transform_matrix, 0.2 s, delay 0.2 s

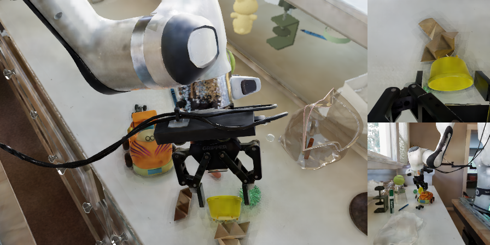R 429 -187 37, -11 -51 -85, -76 60 -26, 72. Camera 180 -445 603, 37 58 -73, 84 -54 0
matrix: -0.645 -0.756 -0.111 0.429 -0.614 0.599 -0.515 -0.187 0.456 -0.263 -0.850 0.037; gripper: 0.072

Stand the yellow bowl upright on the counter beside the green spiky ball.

matrix: -0.649 -0.755 -0.088 0.429 -0.631 0.599 -0.493 -0.188 0.425 -0.265 -0.866 0.033
